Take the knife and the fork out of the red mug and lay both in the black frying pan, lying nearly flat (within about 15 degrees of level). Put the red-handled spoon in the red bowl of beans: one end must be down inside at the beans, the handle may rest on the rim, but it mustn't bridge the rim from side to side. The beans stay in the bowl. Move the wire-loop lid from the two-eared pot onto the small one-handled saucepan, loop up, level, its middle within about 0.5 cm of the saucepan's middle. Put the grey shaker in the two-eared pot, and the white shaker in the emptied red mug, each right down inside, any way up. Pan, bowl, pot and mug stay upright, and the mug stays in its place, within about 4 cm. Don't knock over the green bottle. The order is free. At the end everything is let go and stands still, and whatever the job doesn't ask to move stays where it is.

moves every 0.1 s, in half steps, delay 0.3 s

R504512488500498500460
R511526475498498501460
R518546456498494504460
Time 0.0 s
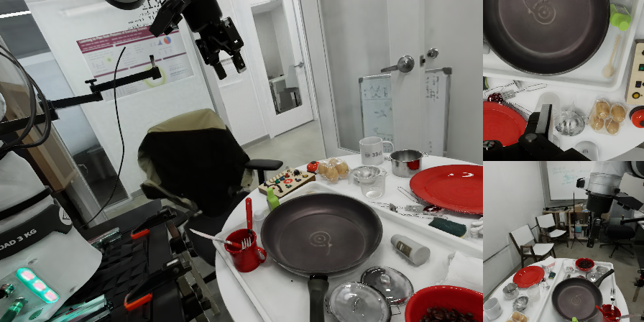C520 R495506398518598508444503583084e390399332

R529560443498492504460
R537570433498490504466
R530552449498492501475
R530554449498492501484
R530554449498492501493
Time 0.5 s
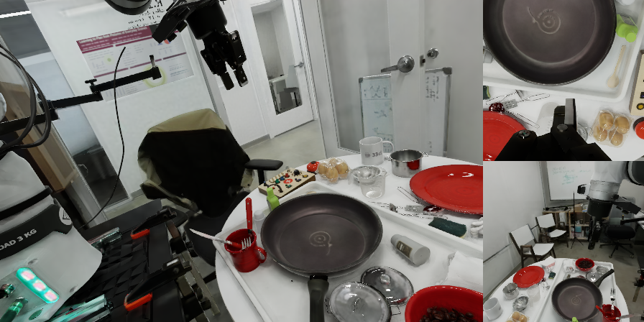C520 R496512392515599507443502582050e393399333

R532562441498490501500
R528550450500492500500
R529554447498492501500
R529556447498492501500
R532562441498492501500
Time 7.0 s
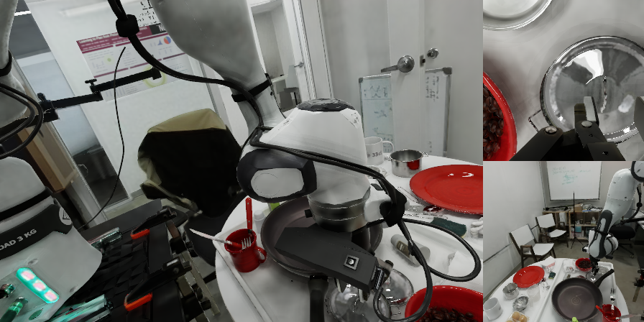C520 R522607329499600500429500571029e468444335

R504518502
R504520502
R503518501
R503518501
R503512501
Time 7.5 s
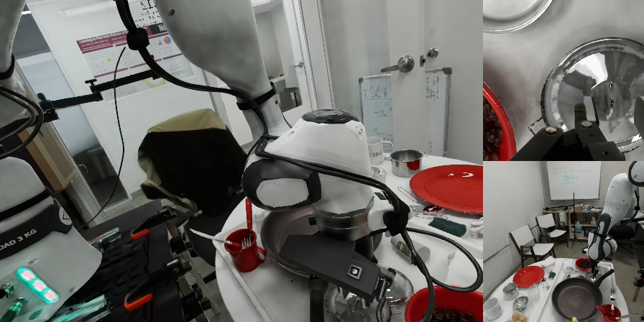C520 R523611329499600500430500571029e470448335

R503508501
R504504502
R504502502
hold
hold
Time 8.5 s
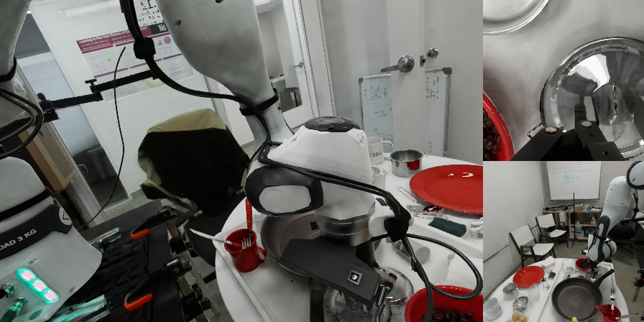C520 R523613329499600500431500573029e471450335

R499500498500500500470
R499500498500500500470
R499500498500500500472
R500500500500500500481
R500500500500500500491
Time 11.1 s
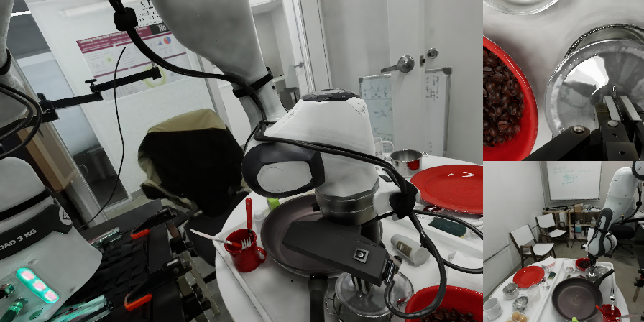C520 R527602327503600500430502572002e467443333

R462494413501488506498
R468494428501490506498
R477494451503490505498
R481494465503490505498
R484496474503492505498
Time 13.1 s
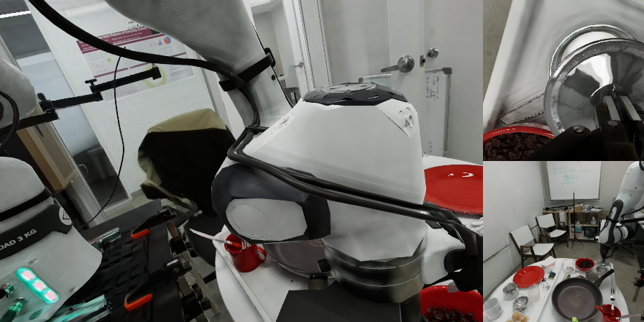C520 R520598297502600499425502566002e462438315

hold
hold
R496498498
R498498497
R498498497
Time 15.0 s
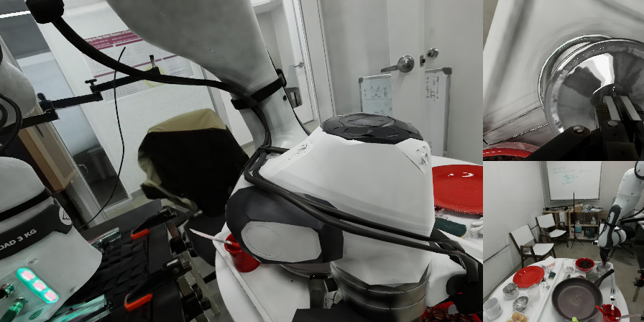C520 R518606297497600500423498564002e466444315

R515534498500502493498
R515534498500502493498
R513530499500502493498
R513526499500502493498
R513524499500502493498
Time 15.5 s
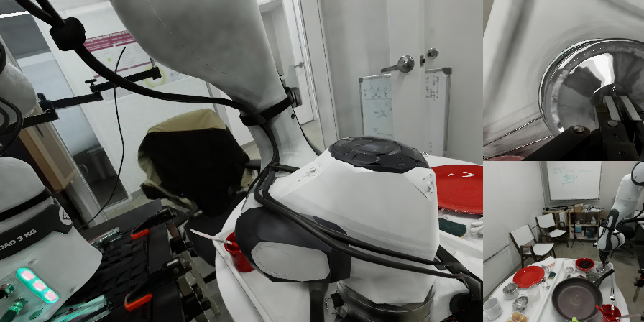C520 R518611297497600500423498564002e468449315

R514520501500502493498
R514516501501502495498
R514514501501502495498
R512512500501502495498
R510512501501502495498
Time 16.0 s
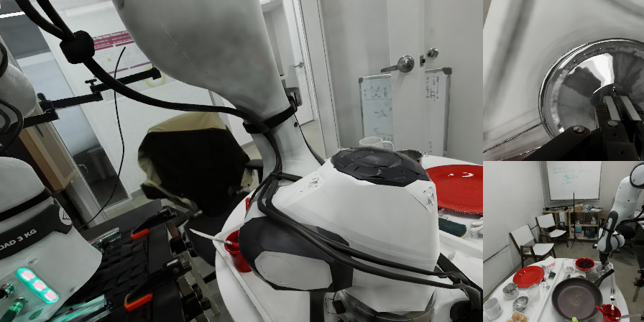C520 R519614297497600499423498564002e469451314

R508512502501502495498
R508512502501502495498
R507510500
R504506500
hold
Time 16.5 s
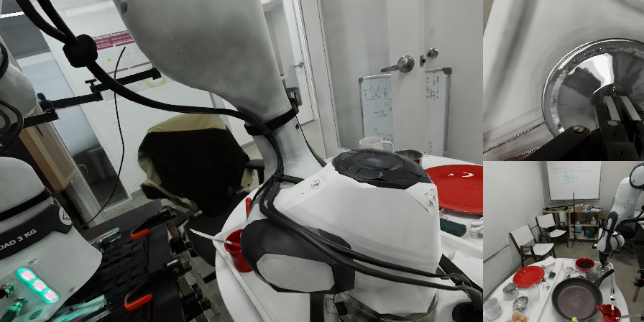C520 R520614297498600499423499564002e469452314

hold
hold
hold
hold
hold
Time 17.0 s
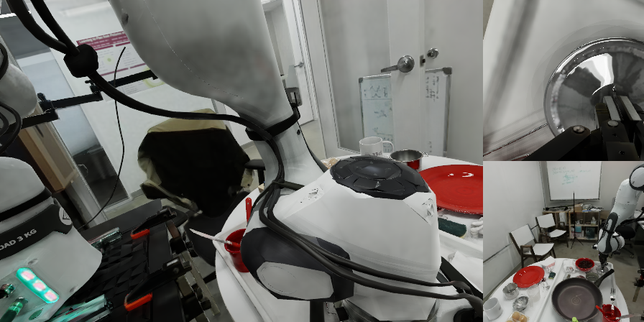C520 R520616297500600500424500565002e469453313

hold
R498498501500500500540
R498498501500500500540
R498498501500500500540
R498498501500500500540
R498498501500500500540
R498498501500500500535
R498498501500500500526
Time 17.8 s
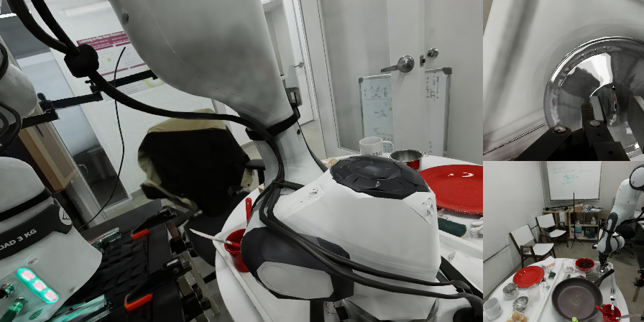C520 R520616297500600500424500565025e469453313

R498498501500500500518
R498498501500500500509
hold
hold
hold
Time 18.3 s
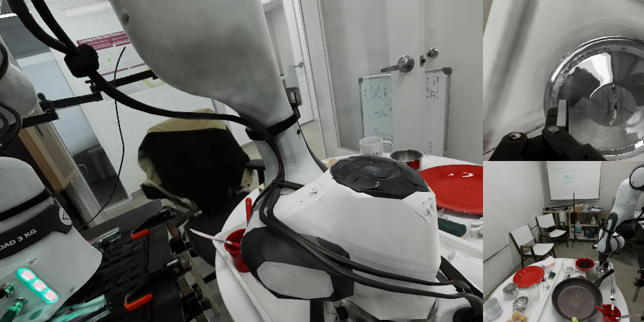C520 R520616297500600500424500565063e469453313

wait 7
R500486500
R500474500
R500438500500492500500
R497406499500484500500
R502384511501470502500
R503374521500460504500
R515402545501456506500
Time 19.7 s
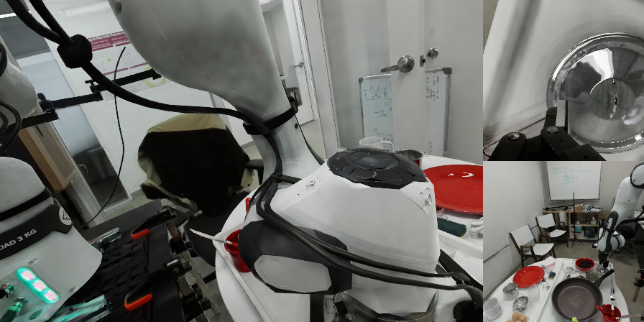C520 R521612297501600500423501564064e468450313

R526436562500458507500
R530468569500462507500
R537492573500464507500
R544504574499464505500
R556506569497464507500
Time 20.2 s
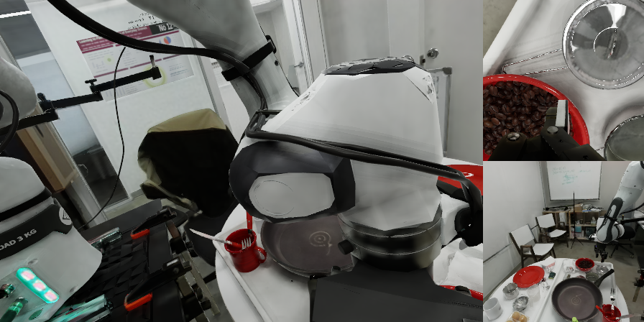C520 R526594303503600500411502546064e462437316

R545510543497474507500
R549514543497474507500
R554518547496472505500
R562520556496468505500
R549520543496474505500
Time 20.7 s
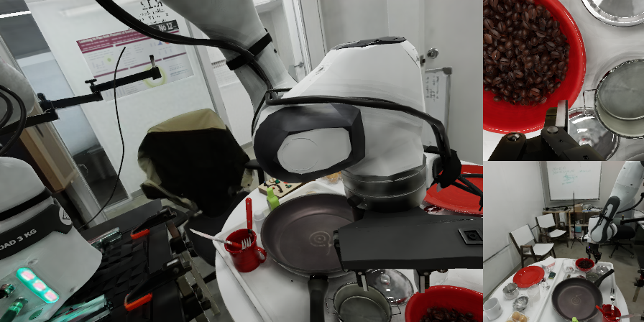C520 R533592318502600501404502527064e463437322

R552520548497474507500
R556520550497472507500
R565520557496468505500
R553520541496476505500
R553520545496474505500
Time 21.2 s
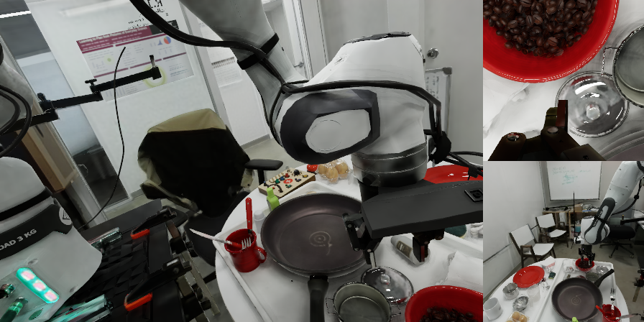C520 R541592328502600502401502511064e465440326

R556522550496472505500
R564520559496468505500
R552520543495476503500
R555522544493476504500
R553522541493476504500
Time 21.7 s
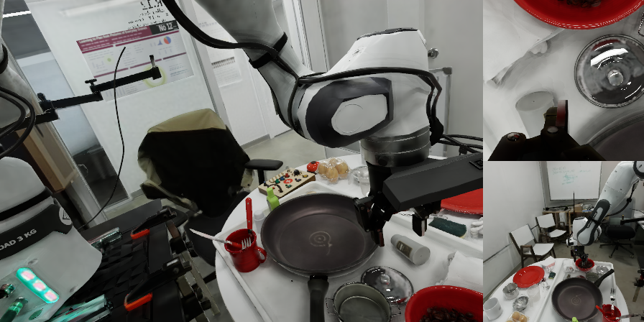C520 R549592340502600502400502495064e468444329

R553522541494474506500
R548520534495478503500
R542522526495482503500
R536522518493484504500
R532522514493486504500
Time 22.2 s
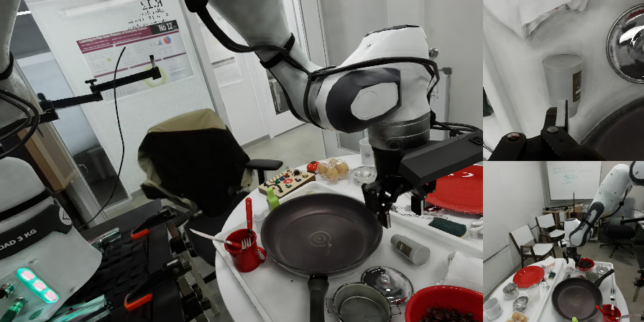C520 R557592351501600502402502480064e471449333

R528520511493488504500
R527518510495490503500
R522518505495492503500
R521518504493492504500
R519518505493492504500
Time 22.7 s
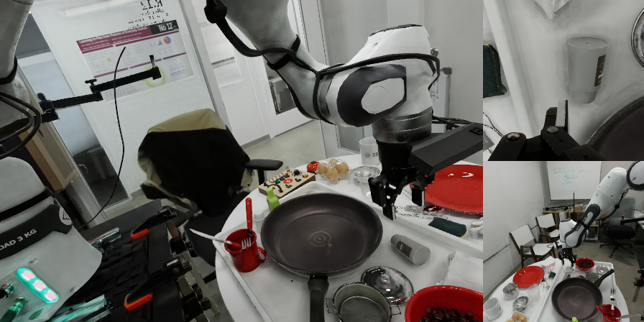C520 R562592356502600502404502472064e472453335

R519518505493492504500
R514518501493494504500
R511518496493496504500
R509518492496498505500
R508518490496498505500
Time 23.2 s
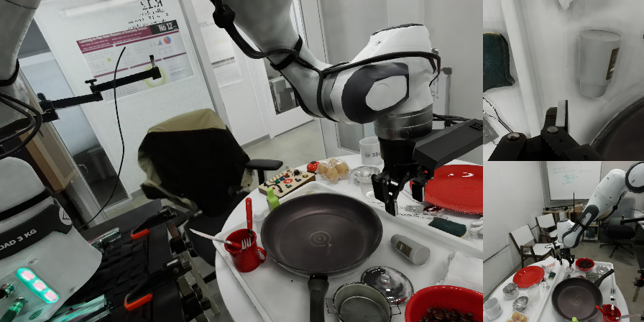C520 R564592359502600502405502468064e473455336

R508516490495498503500
R509514492
R509510495
R507504496
R504500500
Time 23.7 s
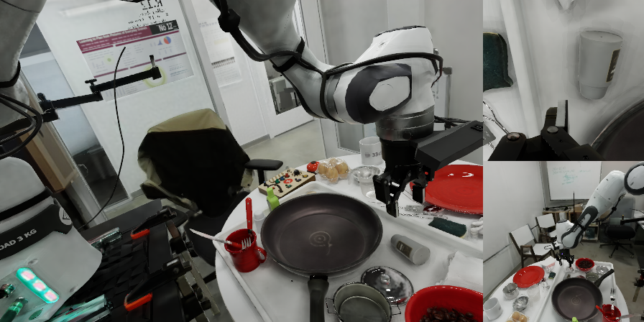C520 R565593358500600501406500467064e473457336

R502496499
R498496501
R498496501
R496498500
R496498500
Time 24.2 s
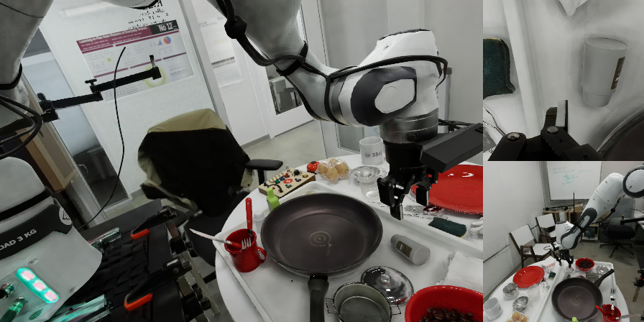C520 R566595358500600500406500466064e474459336

R496498500
R496498500
R496498500
R496498500
R496498500
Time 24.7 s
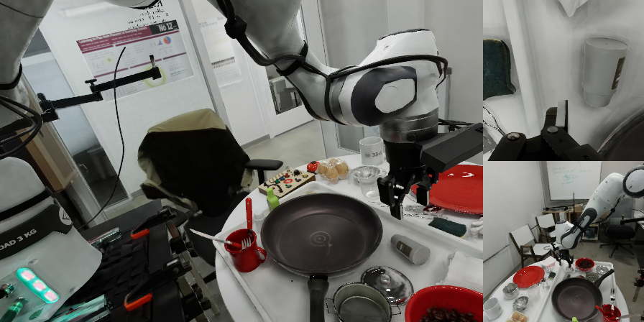C520 R566595358500600500406500467064e474459336

R496498500
R496498500
R497496499
R497496499
R499496498
R499496498
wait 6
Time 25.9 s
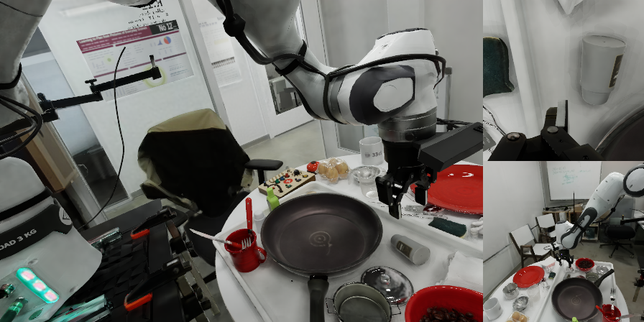C520 R565594358500600500406500467064e474459336

R502516499499502503500
R502532499499506505500
R503562501498510508500
R504590502497514511500
R512600504497514511500
R516600507498510508500
R519590507499508505500
R520576509
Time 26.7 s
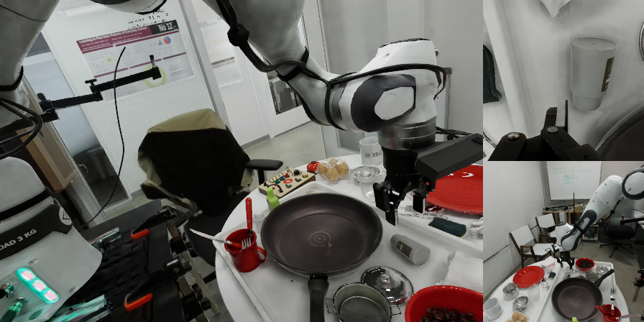C520 R563600357496600499404496471064e475463337

R519562507
R519550507
R516542507
R513538506
R510536505
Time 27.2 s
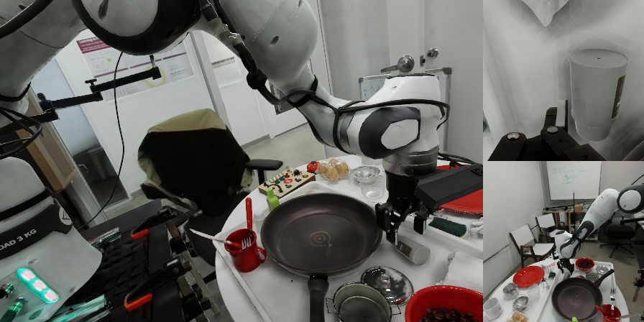C520 R563612358493600498404493474064e476475338

R510534505
R510534505
R509534504
R509530504
R509524504
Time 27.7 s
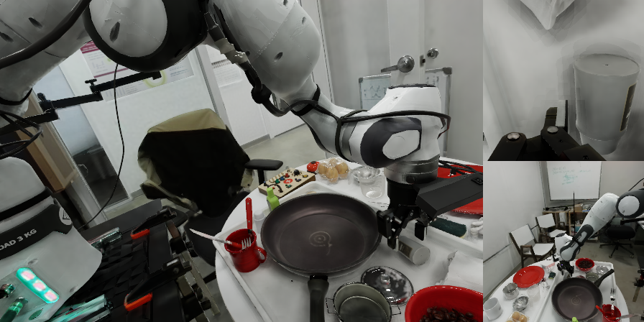C520 R563617358493600498404493475064e477479338

R510518505
R510516505
R509514506
R510512505
R512508504
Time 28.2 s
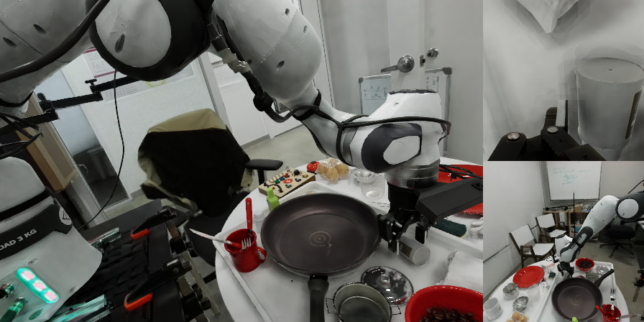C520 R563619358493600498403493475064e477482339

R511502503
R509496499
R504496500
R501496497
hold
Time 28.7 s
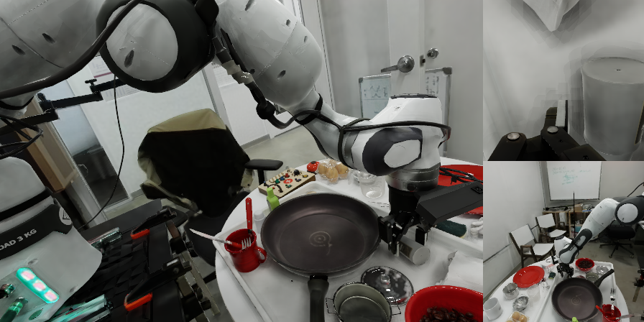C520 R564621358493600498403492476064e476485340

R497498499
R496498500
R496498500
R496498500
R496498500
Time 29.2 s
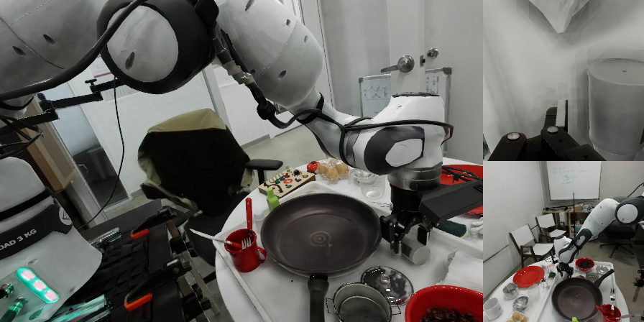C520 R565621358493600498403493475064e476485340

R496498500
R496498500
R496498500
R496498500
hold
hold
hold
R500496500
R500496500
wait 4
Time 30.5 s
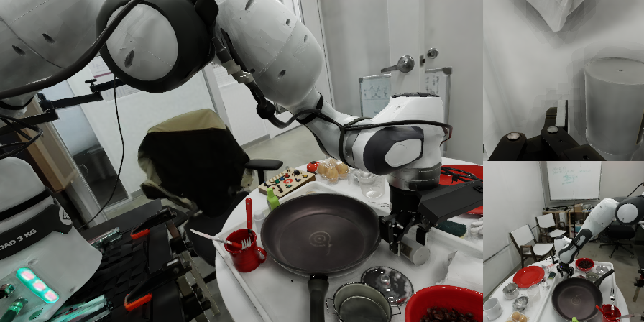C520 R564621358492600498403492475064e476485340

hold
hold
hold
R503500501501500497460
R503500501501500497460
R503500501500500500460
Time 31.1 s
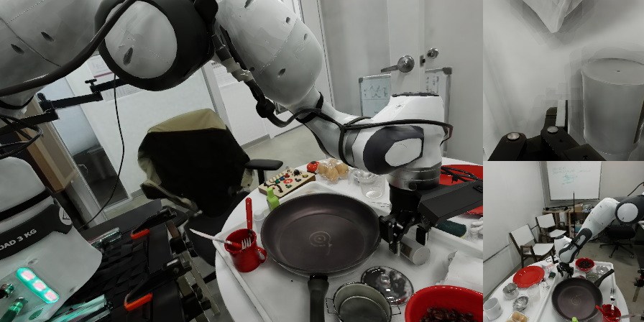C520 R564620358492600498403492475064e476485340

R503500501500500500460
R503500501500500500460
R500500500500500500460
R502500499500500500460
R502500499500500500460
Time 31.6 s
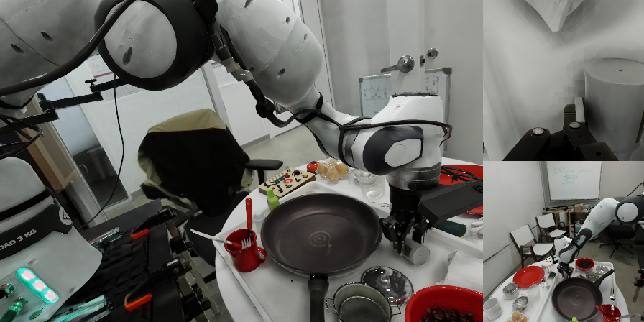C520 R564620358493600498403493475042e476484340

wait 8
R503486501
R504474500
R508440498500502500490
R508410498498506501490
R500392496498518501490
R488382496498530504490
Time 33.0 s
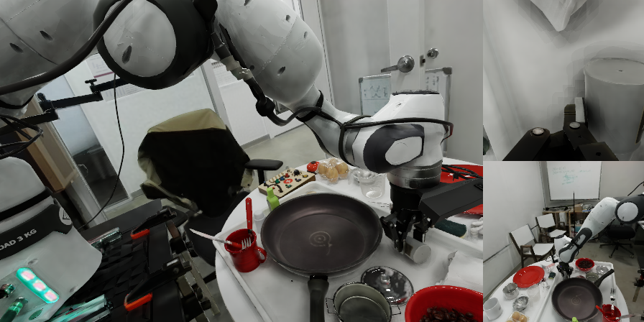C520 R566619358494600499403494475042e476483339

R466396490499542505490
R449414482499550505490
R423446465498554504490
R406472449497556502490
R397490441496558500490
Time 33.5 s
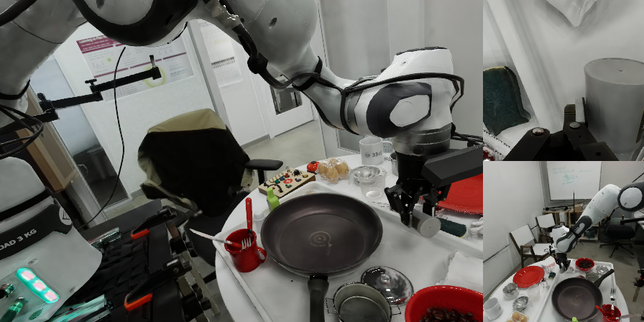C520 R570601359496600500401496488042e476470339

R392498437497558499490
R415496453497544499490
R417492452496542498490
R417490452498546497490
R433490463498538497490
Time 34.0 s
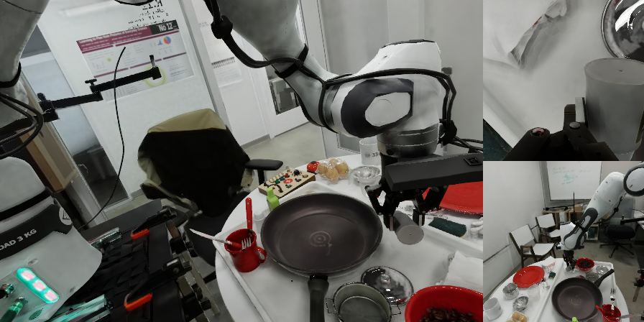C520 R557598351495600501402495519042e473456337

R427490457498540497490
R423490453498544497490
R438490463498536497490
R431490455498540497490
R431490455498544497490
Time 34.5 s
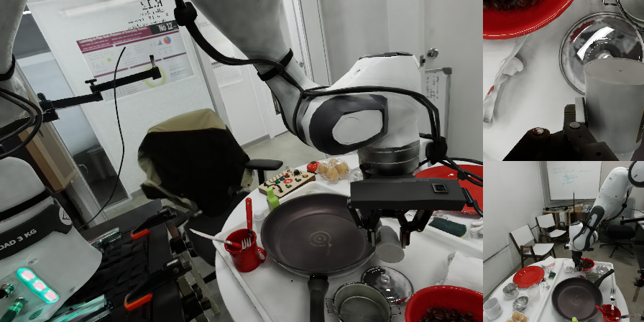C520 R546599344496600501409496541042e470449335

R441490461498538497490
R442490462496536498490
R449490466498532497490
R454490470497530495490
R460490473498526497490
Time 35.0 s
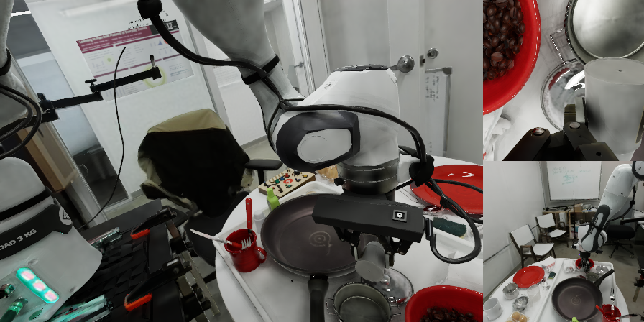C520 R535600337497600501420497560042e468444334

R467490476498524497490
R471488480498520497490
R476488479498518497490
R477490481498518497490
R480490482498516497490
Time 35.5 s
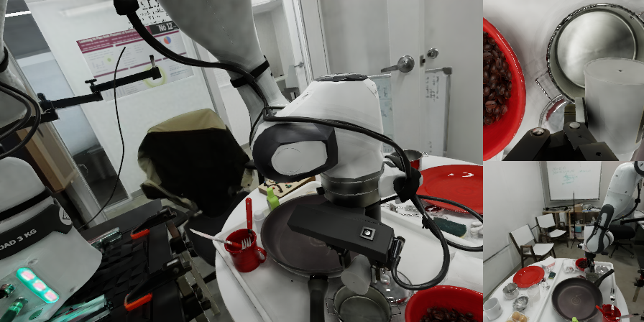C520 R528600333498600501429498571042e466441333

R482490483498516497490
R482490483498516497490
R487490487499512498490
R491490489499510498490
R497490490499508498490
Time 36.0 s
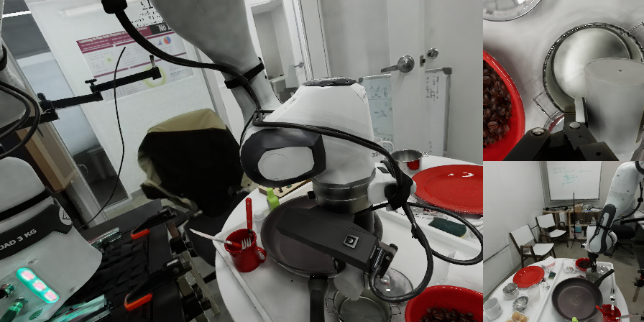C520 R524600331499600501434498575042e466440332

R498490492499508498490
R498490492499506498490
R499490494499506498490
R499492494
R499494494
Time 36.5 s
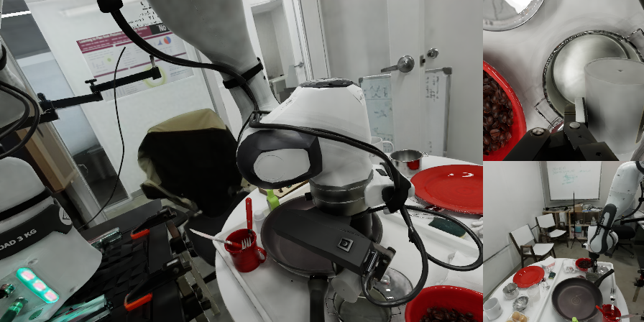C520 R523600330499600501436498577042e465439332

R498496497
hold
hold
hold
hold
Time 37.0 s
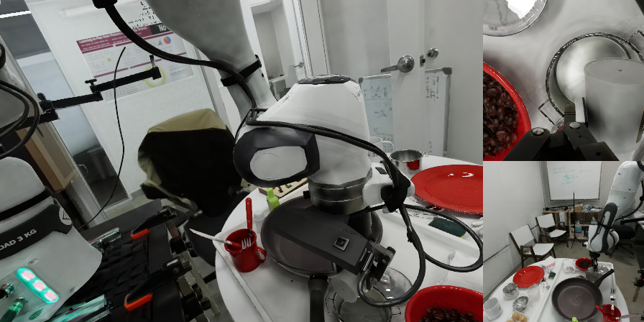C520 R523599329499600501438499578042e465438332

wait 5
R505516501
R508532502
R512560500
R516580500
R521586499
R522586501
R520576502
R518566503
